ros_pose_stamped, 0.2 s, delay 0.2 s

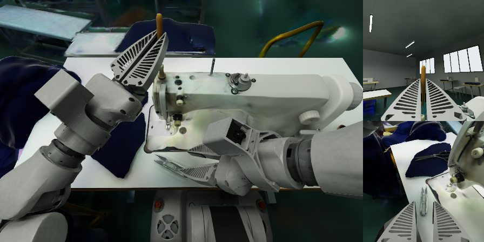R 440 126 110, 25 57 -79, 92 -40 0, 42. L 604 189 321, 76 -58 29, -61 -79 0, 9. Camera 304 145 531, 51 0 -86, 1 -100 0
right_pose: {position: {x: 0.4398, y: 0.1256, z: 0.1098}, orientation: {x: -0.789, y: -0.520, z: -0.273, w: 0.178}}
right_gripper: {position: 0.0420}
left_pose: {position: {x: 0.6040, y: 0.1886, z: 0.3206}, orientation: {x: 0.563, y: -0.192, z: 0.762, w: 0.258}}
left_gripper: {position: 0.0088}

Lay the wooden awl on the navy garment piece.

right_pose: {position: {x: 0.4397, y: 0.1254, z: 0.1097}, orientation: {x: -0.789, y: -0.520, z: -0.273, w: 0.179}}
right_gripper: {position: 0.0436}
left_pose: {position: {x: 0.6031, y: 0.1872, z: 0.3398}, orientation: {x: 0.561, y: -0.193, z: 0.763, w: 0.259}}
left_gripper: {position: 0.0000}
